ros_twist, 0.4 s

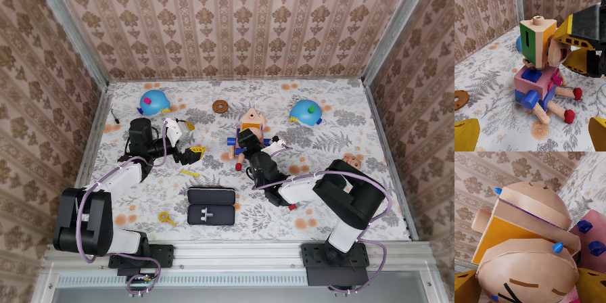R 356 -53 156, 98 16 -14, -5 -50 -87, 70. L 332 125 186, 43 -86 -27, -90 -44 -2, 82. Camera -154 6 958, 49 2 -87, 0 -100 -3

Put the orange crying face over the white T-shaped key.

right_twist: {linear: {x: 0.000, y: 0.000, z: 0.001}, angular: {x: 0.00, y: 0.00, z: 0.00}}
right_gripper: {position: 0.029}
left_twist: {linear: {x: 0.000, y: 0.000, z: 0.000}, angular: {x: 0.00, y: 0.01, z: 0.00}}
left_gripper: {position: 0.082}
